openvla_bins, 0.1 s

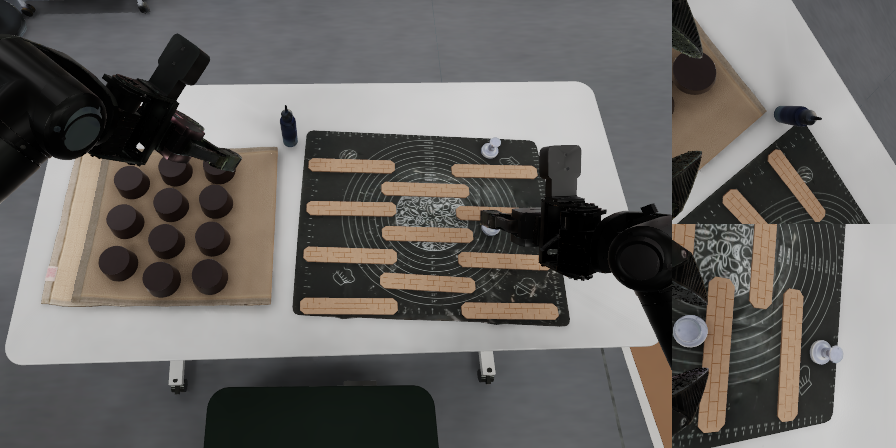R 315 -20 867, -5 -17 98, 100 -3 5, 55. L -198 -137 800, 29 -3 95, 78 59 -22, 79. Camera 854, 2 -38 -93

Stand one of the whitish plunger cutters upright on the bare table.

127 129 132 128 128 128 151 128 128 128 128 128 128 217
